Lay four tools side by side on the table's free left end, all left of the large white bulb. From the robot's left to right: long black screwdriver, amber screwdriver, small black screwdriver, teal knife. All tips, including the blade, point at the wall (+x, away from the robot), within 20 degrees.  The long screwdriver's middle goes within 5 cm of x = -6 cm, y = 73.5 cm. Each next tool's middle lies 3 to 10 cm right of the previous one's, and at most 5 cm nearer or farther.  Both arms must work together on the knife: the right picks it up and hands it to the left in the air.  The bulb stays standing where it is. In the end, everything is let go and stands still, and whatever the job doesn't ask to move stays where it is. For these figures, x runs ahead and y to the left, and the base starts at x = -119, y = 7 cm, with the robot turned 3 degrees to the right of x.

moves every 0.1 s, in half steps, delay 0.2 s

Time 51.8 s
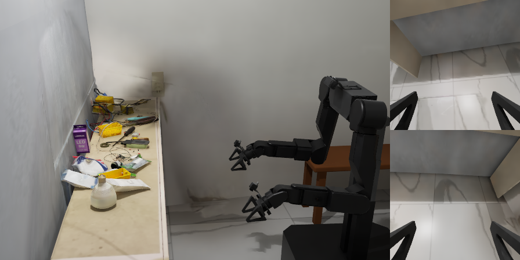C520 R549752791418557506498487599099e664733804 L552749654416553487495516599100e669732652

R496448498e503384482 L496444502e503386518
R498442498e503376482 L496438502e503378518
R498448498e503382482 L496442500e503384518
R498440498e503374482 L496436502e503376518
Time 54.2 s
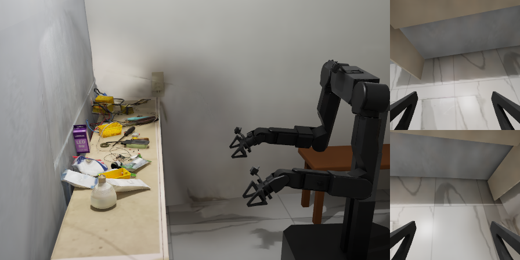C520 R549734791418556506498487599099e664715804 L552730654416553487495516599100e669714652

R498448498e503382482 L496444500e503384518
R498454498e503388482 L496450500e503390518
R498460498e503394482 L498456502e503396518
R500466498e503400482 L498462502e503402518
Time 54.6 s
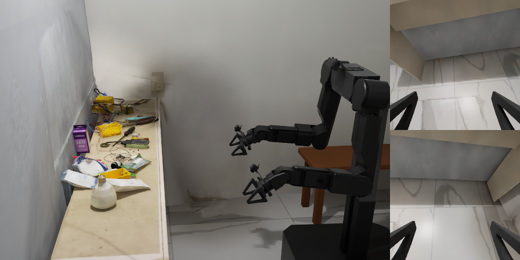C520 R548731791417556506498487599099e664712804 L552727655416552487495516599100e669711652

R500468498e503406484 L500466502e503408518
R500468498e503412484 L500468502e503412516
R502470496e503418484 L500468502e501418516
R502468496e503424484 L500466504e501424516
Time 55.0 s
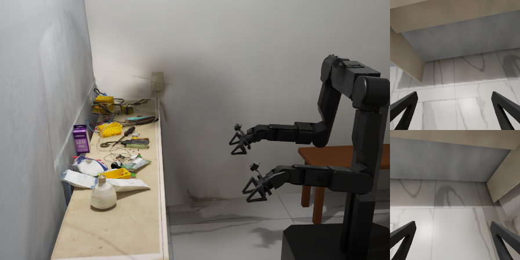C520 R548730792417556506498487599099e664709804 L552726654415552487495516599100e669708652

R500466500e503428488 L500466504e501430516
R502468502e502434490 L500466502e501436512
R502468502e502440492 L500468500e502440508
R502468500e502446494 L500466500e502446506
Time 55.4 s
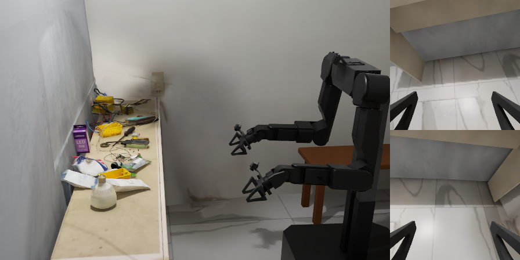C520 R548730791418556505497487599099e664706803 L552726655416552487495516599100e669705653

R500468500e500450496 L500466502e502452506
R500466502e500456498 L500466500e500456504
R500468500e502462498 L500468500e500462502
R500472500e502468498 L500472500e500468502
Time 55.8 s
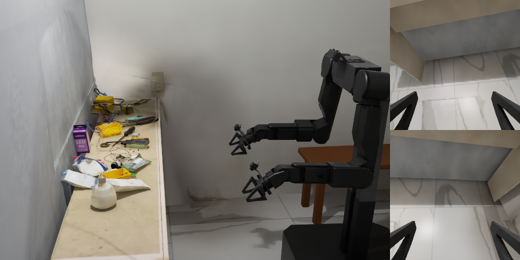C520 R548730791418557505497487599099e664704802 L551726655416553487495516599100e669703653

R500478498e502474498 L500476500e500474502
R500484500e502480498 L500482500e500480502
R500490500 L500488500
R500494500 L498494500
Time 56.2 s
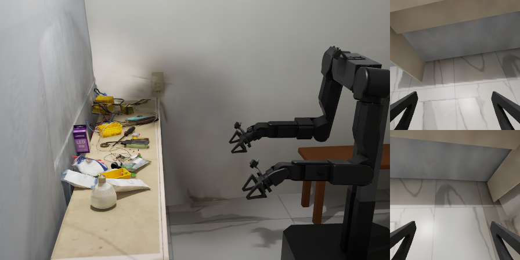C520 R548727791418557505497487599099e665701802 L551723655416553487495516599099e669700654

hold
R498496500
R498496500
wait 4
R506486508500498498460 L504486492500500498471
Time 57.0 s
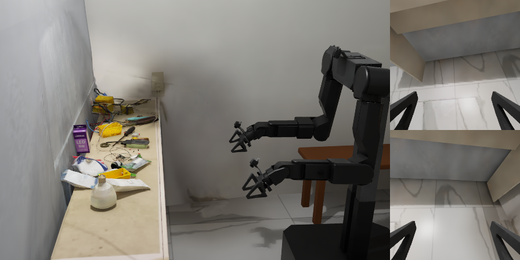C520 R548727791418557505498487599099e665700802 L551722655416553487495516599099e669699654

R509474518498496498460 L509474482502500496471
R516436547498494498460 L520438457504500496485
R528414577500492492472 L531412431502498494500
R533382600500490496488 L539384404500496496500
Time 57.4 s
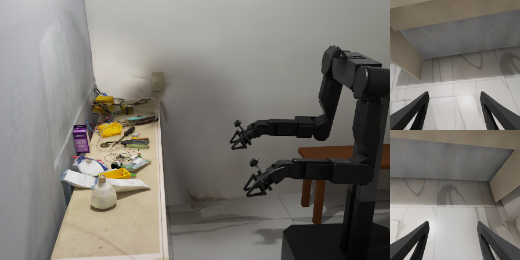C520 R549724792419559502494489599056e665699805 L553721655418557490497513599069e670699652

R535368604500488496500 L543372406504498494500
R537368606502488494500 L545366404502498494500
R537370602502488494500 L543364404500498494500
R537372602502488494500 L541364404500496494500
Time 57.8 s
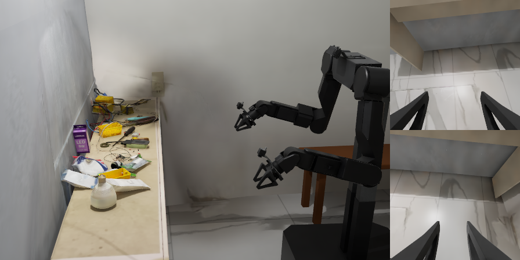C520 R557704809426566492484494599035e668693822 L562703639424565493496506600070e673695641

R537372600500488492500 L537358406502496494500
R531384594502490494500 L534370416500498496500
R526392585502492496500e513392601 L530386421498498498500e507414398
R517426559500494496500e516400585 L523422447500498498500e518420411
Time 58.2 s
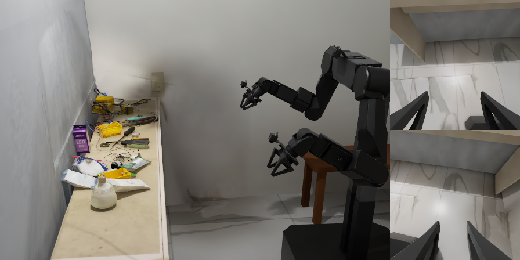C520 R566682827433572483474499597035e670679841 L571680623431573497496500600070e673686626

R513460553508498492500 L518448457490498494500
R509496518498500492500 L508482494
R504504508e507480512 L502492502e505484486
R502504504e508482510 L500492504e505486488
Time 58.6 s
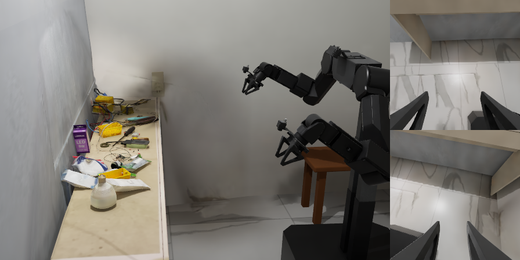C520 R569667837435573480470499595035e672664855 L575667612433574496493500600070e674674613

R504504504 L502492500
R502506500 L502492502
R502506498 L502492502
R502504500 L500494500
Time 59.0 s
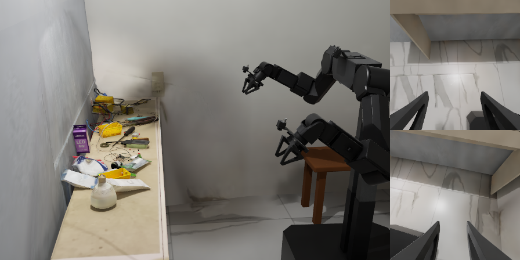C520 R569667838435573480470499595035e672663855 L575666612433574496493499600070e674673612

hold
hold
hold
hold
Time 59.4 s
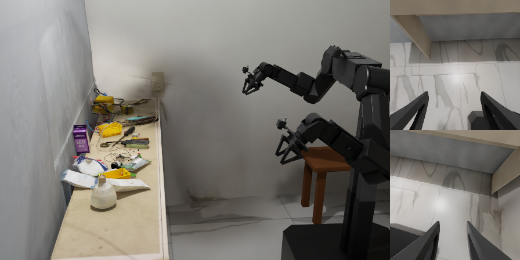C520 R569667838436574480470499595035e672662856 L575666612433574496494500600070e674672611

B505501501
B510502501
B515503501
B519503501
B520504501
B520504501
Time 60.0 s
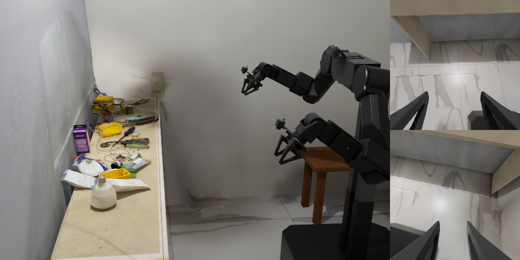C520 R567667837436574480470500595035e671662856 L573666612433574496494500600070e673672611

B520504501
B520504501
B520504501
B520504501
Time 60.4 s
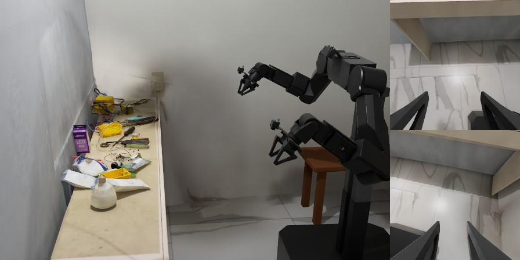C520 R562668836436574480470500595035e665662854 L569666611433574496494500600070e668672610

B520504501
B520504501
B520504502
B520504502
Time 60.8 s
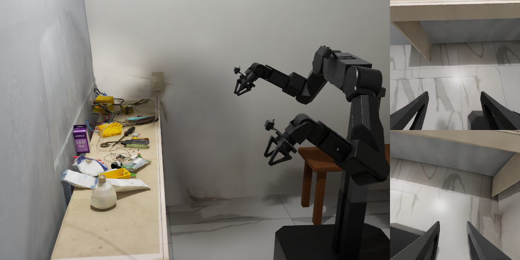C520 R557668835436574480470500595035e660662853 L564666610433574496494500600070e663672609

B520504501
B520504501
B520504501
B520504501
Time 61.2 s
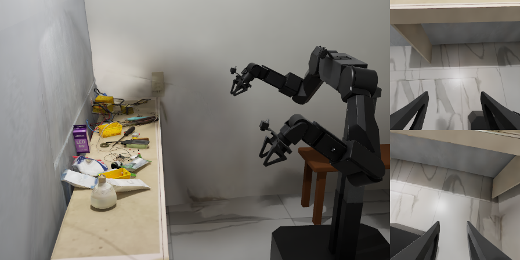C520 R552668834436574480469500595035e655662852 L559666608433574496494500600070e658672608

B520504501
B520505501
B520505501
B520505502
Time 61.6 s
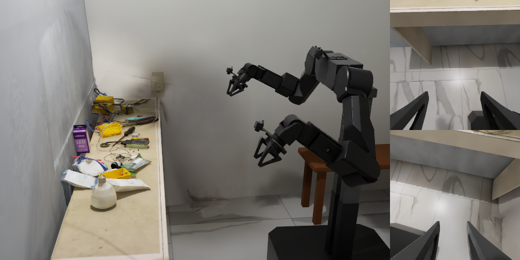C520 R547668832436574480469500595035e650662851 L554666607433574496494500600070e654672606

B520504501
B520504501
B520504501
B520504501
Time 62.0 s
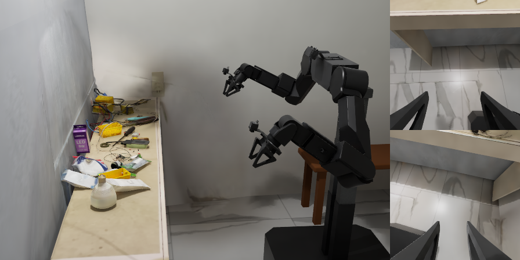C520 R541668831436574480469500595035e644662850 L549666606433574495493500600070e648672605

B520504501
B520504502
B520504502
B520504501
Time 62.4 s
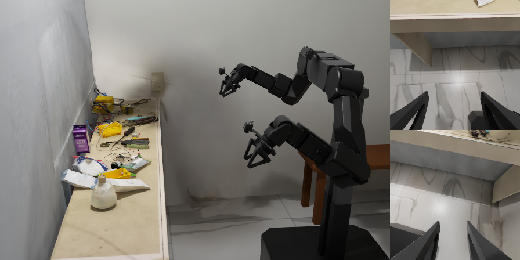C520 R537668830436574479469500595035e640662849 L545666604433574495493500600070e644672604

B520504501
B521504501
B521504501
B520504501
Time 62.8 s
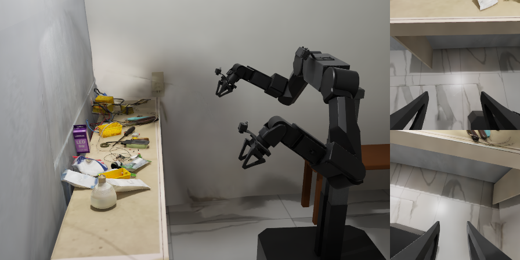C520 R532668828436574479469500595035e634662848 L540666603433574495493500600070e639672603

B520504501
B520504501
B520504502
B520504502
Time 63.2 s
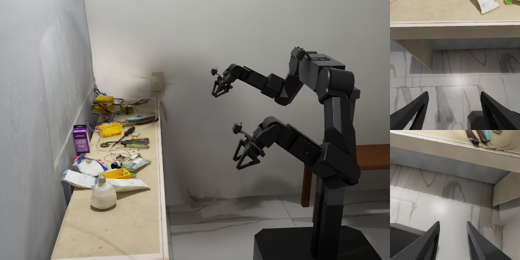C520 R526668827436574479469500595035e629662846 L535666602433574495493500600070e634672602

B520504501
B520504501
B520504501
B520505501
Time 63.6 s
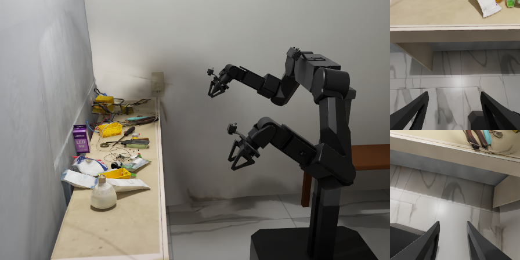C520 R521668825436574479468500595035e623662845 L530666600433574495493500600070e629672600

B520505501
B520505502
B520504502
B520504501
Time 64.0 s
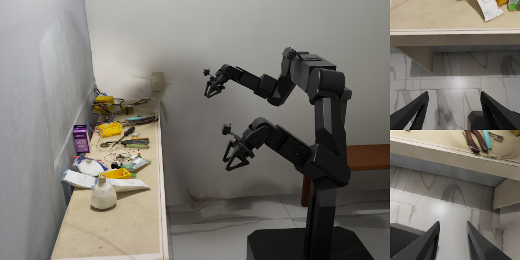C520 R516668824436574479468500595035e619662844 L526666599433574495493500600070e625672599

B520504501
B520504501
B520504501
B520504501
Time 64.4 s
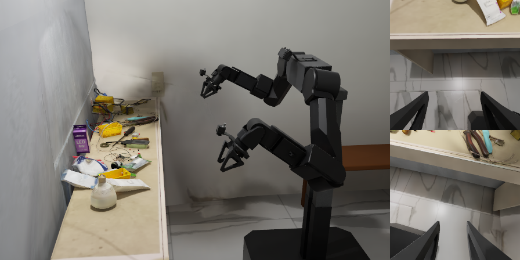C520 R511668823436574479468500595035e614662843 L521666598433574495492500600070e620672598

B520504501
B520504501
B520504502
B520504501
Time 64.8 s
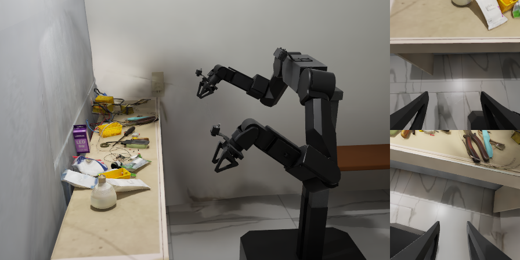C520 R506668821436574479468500595035e609662842 L516666596433574495492500600070e616672597

B520504501
B521504502
B521504501
B521504501
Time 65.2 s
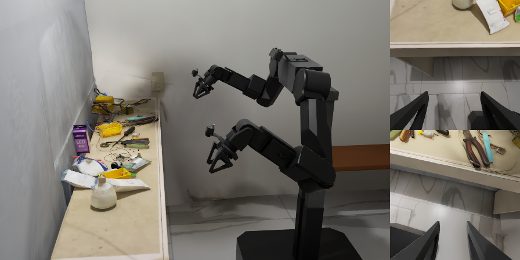C520 R501668820436574479468500595035e604662840 L512666595433574494492500600070e611672596

B520504501
B520504501
B520504501
B520504501
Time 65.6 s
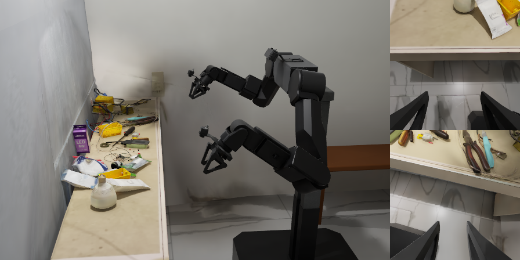C520 R496668819436574479468500595035e598662839 L507666593433574494492500600070e606672594

B520504501
B520504502
B520505502
B520505501
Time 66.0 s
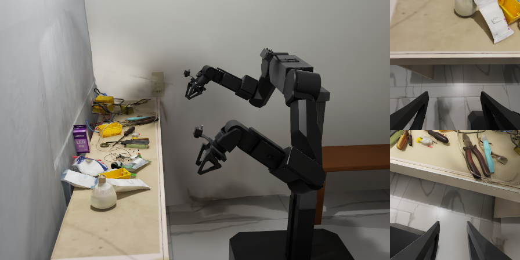C520 R490668817436574478467500595035e593662838 L502666592433574494492500600070e601672593

B520505501
B520504501
B520504501
B520504501
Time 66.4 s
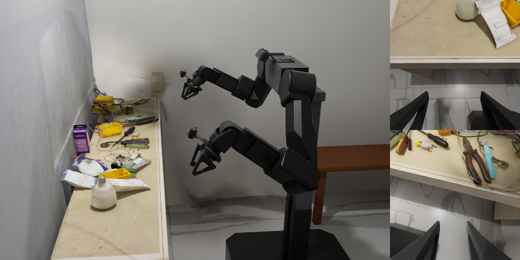C520 R485668816437574478467500594035e588662836 L497666590433574494492500600070e597672592

B520504501
B520504501
B520504501
B520504502
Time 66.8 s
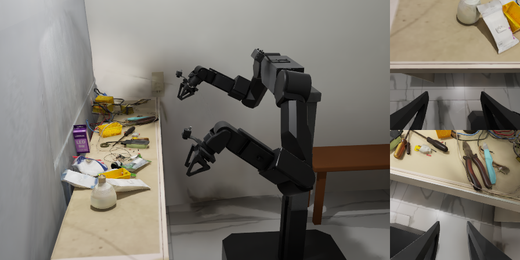C520 R480668814437574478467500594035e583662835 L493666589433574494491500600070e592672591

B520504502
B520504501
B520504501
B520504501
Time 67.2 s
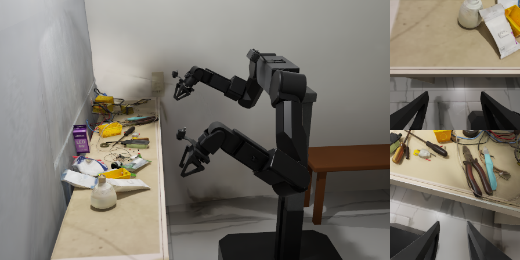C520 R474668812437574478467500594035e577662834 L487666587433574494491500600070e587672589

B520504501
B520504501
B520504501
B520504501
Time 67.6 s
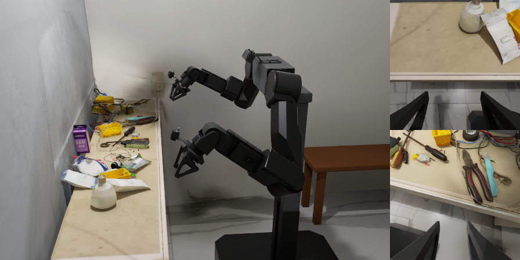C520 R470668811437574478467500594035e573662833 L483666586433574494491500600070e582672588

B520504501
B520504501
B520504502
B520504502
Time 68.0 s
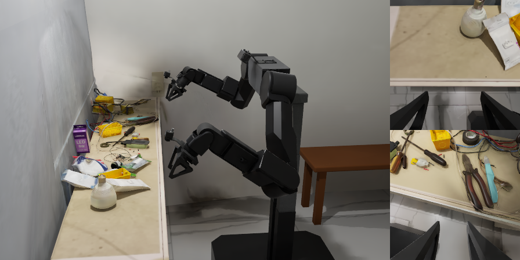C520 R464668810437574478467500594035e567662831 L478666585433574494491500600070e577672587

B520504501
B521504501
B521504501
B521504501
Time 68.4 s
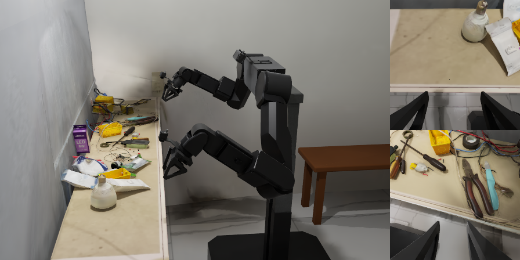C520 R459668808437574478466500594035e562662830 L473666583433574494491500600070e572672585

B520505501
B520505501
B520504501
B520504501
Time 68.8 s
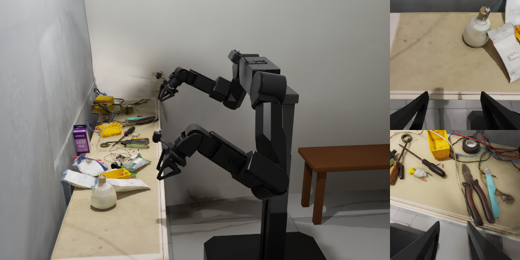C520 R455668807437574478466500594035e557662829 L469666582433574493491500600070e568672584

B520504501
B520504502
B520504502
B520504501
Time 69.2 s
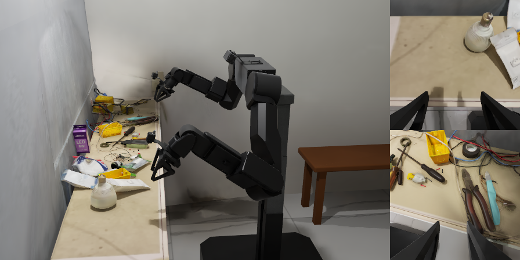C520 R450668805437574478466500594035e552662828 L464666580433574493490500600070e563672583

B520504501
B520504501
B520504501
B520504501
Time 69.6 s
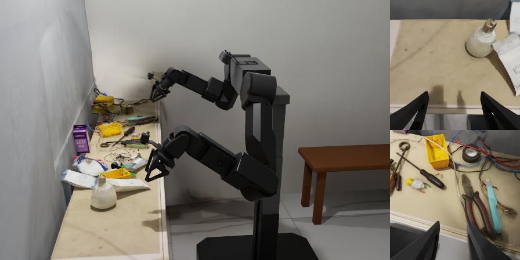C520 R445668804437574477466500594035e547662826 L460666579433574493490500600070e559672582

B520504501
B515503501
B510503501
B506502501
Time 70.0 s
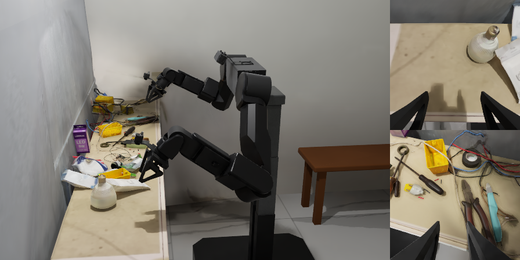C520 R439668802437574477466500594035e542662825 L455666578433574493490500599070e554672580

hold
hold
hold
hold
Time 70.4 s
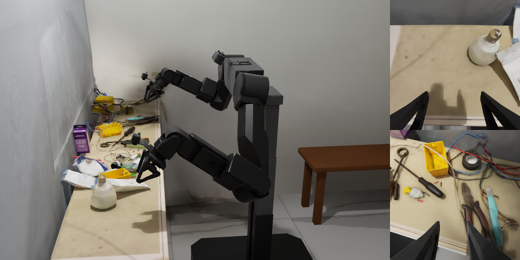C520 R438668802437574477466500594035e540662824 L453666577433574493490500599070e553672580

R503502486
R504504474502502496500
R512512433503504490500e489482511
R517516399503504486500e475480510
R528518370512498481500
R524512354510502483500
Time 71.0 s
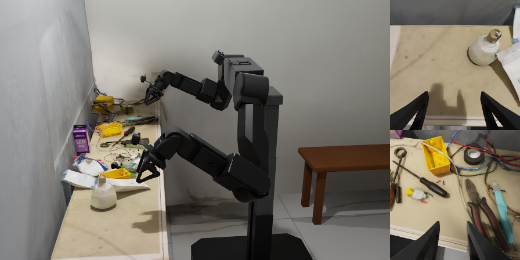C520 R439671796441579481473503596035e537662824 L453666577433574493490500599070e553672580

R524514333503500484500e396512470
R526518332502500482500e366442495
R528520356510500483500
R526522370514502481500
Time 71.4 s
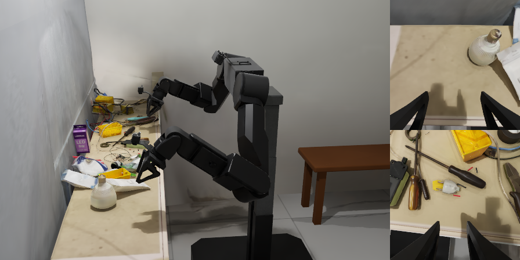C520 R444678769455588488482504598035e521662820 L453666577433574493490500599070e553672580

R514548399507496485500e370438454
R498566432507494491500e424486455
R495564467505498492500
R491546491
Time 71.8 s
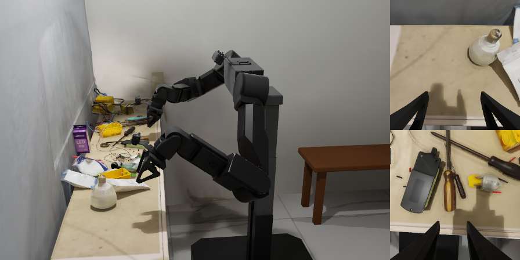C520 R446686746464593494484500599035e495648816 L453666577433574493490500599070e553672580

R496522500
R502510500e498492502
R503500494e494488501
R498496498
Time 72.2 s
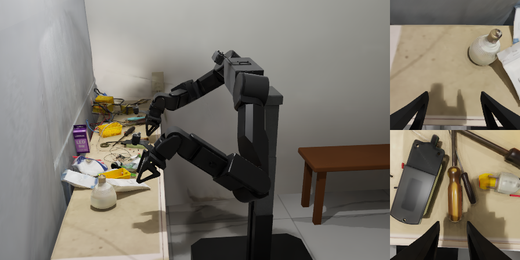C520 R445692745466594496486499599035e492650813 L453666577433574493490500599070e553672580

R496492500
R498494500
R498494500
R498494500
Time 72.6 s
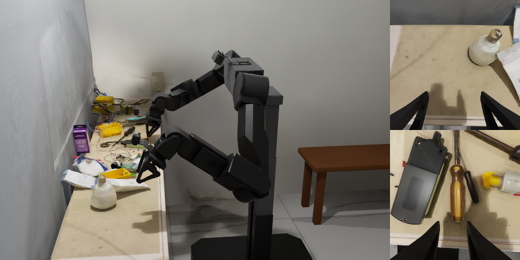C520 R445693745466594495485499599035e491649813 L453666577433574493490500599070e553672580

R498496500
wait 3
R498510502
R493520505500498500500
R493532507
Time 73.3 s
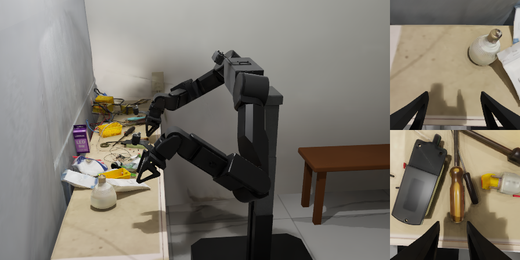C520 R444692745465593495485499599035e491649813 L453666577433574493490500599070e553672580

R493540511e502498502
R493536507e498496500
R493530507
R492520503
